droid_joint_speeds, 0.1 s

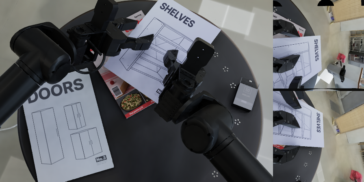R joints -45 -21 62 -84 -90 8 -63, 604 -35 57, 70 2 -71, -19 -96 -21, 61. L joints -44 31 -42 -76 49 41 -6, 658 106 57, 63 -46 -63, -51 -85 12, 61. Camera 197 -8 941, 30 9 -95, 27 -96 0

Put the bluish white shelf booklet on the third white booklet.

[0.01, -0.01, 0.00, -0.03, 0.00, 0.00, 0.00, 0.44, 0.02, 0.02, 0.01, -0.03, 0.02, 0.00, 0.03, 0.44]
